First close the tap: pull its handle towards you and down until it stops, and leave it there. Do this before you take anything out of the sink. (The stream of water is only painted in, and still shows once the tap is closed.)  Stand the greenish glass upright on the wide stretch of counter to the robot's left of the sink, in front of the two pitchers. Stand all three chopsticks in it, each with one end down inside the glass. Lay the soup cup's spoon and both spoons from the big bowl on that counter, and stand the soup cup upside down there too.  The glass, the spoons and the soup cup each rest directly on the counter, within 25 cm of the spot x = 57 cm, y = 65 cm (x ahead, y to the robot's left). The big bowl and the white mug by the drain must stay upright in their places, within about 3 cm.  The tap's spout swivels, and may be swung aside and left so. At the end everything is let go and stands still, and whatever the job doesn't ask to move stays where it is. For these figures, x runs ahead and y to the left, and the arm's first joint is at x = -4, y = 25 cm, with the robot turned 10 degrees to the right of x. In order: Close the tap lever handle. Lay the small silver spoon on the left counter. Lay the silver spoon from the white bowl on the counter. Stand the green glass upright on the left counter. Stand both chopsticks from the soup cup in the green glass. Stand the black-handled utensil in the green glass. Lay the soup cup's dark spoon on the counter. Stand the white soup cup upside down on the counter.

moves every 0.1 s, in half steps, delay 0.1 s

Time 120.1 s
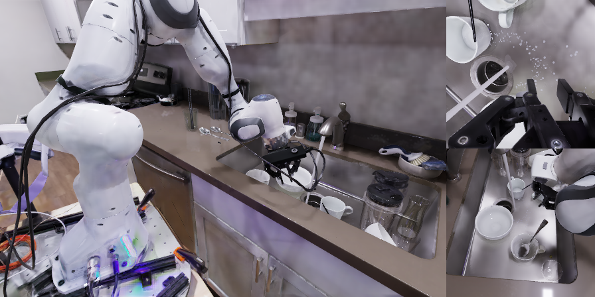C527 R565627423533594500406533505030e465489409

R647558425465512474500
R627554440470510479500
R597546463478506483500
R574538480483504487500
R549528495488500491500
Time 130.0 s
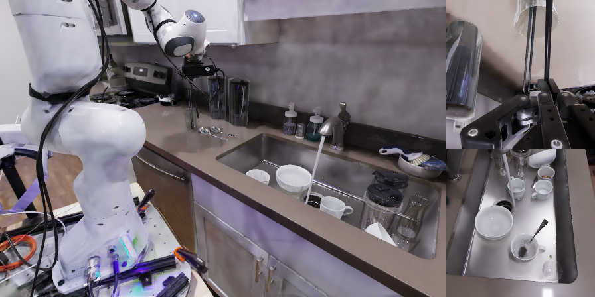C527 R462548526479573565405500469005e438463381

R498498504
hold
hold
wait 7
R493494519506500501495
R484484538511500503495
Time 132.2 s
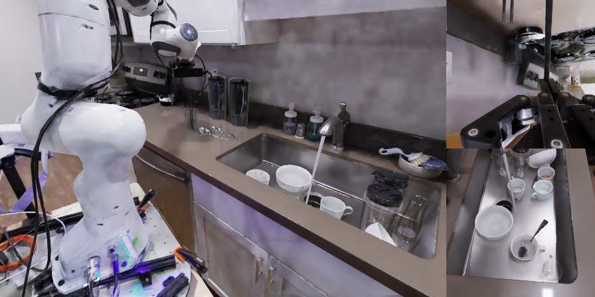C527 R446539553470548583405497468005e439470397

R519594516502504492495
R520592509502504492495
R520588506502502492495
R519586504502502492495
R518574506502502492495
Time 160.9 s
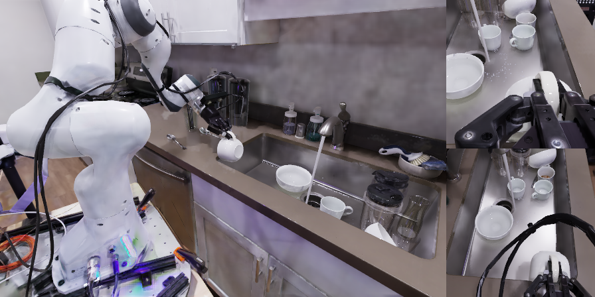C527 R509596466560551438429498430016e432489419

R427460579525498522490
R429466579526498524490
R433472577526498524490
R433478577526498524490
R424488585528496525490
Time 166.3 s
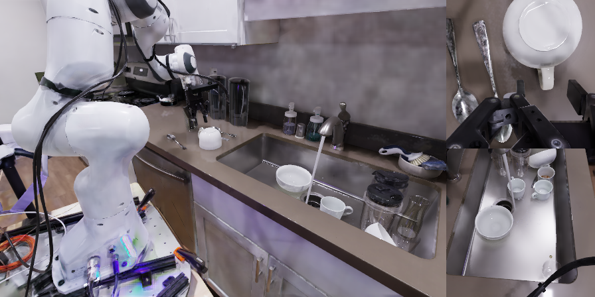C527 R474593503515598490420506440052e438476405

R469442458560532536517
R472446459560532536510
R477446460559530534517
R483442461558530530509
R488446462553526524514
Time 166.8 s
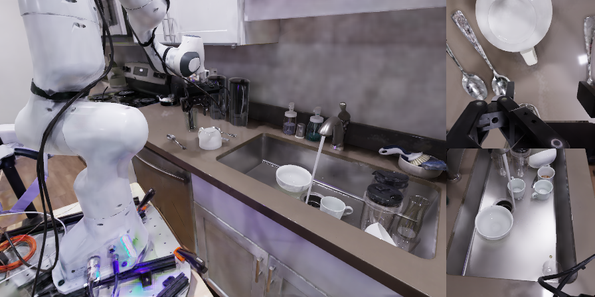C527 R470584499493597524408503461075e439465386

R492452465545524519506
R498460471533518512507
R503468475526514507500
R507476484518508503500
R509484488513504499500
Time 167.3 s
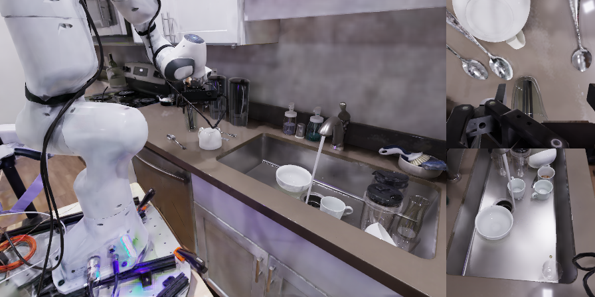C527 R467577495485588546403497474088e438461375

R509488492510502496500
R510490494507502496500
R510490496507502496500
R510490496507502496500
R508492495505502497500
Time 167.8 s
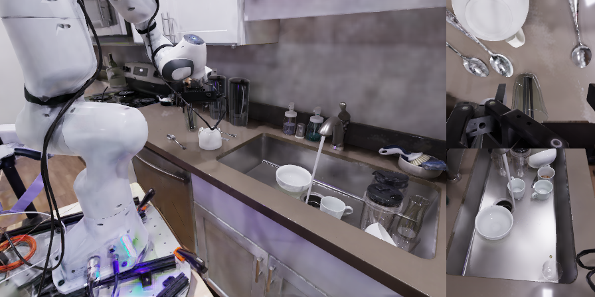C527 R467577495486586549403498475088e438461373

R506494494
R502496496
hold
hold
hold
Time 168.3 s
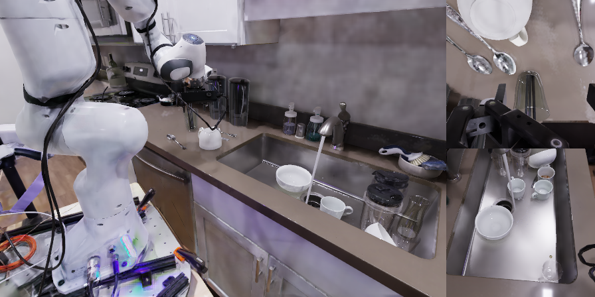C527 R468575494487585550403500476088e437461372

hold
hold
hold
hold
hold
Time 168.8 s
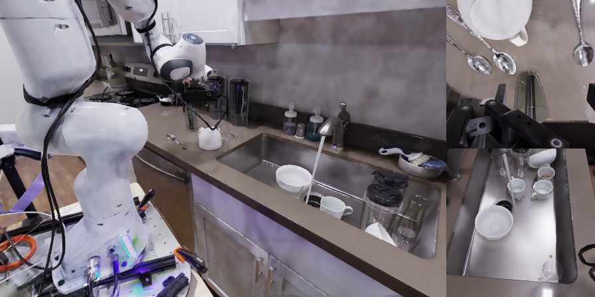C527 R468575494487585550403500476088e437461372

hold
hold
hold
hold
hold
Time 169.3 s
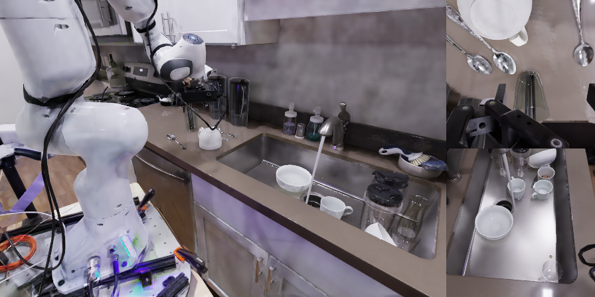C527 R468575494487585550403500476088e437461372

hold
hold
hold
hold
hold
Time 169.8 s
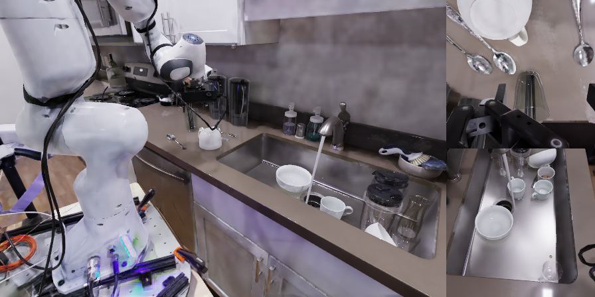C527 R468575494487585550403500476088e437461372

done
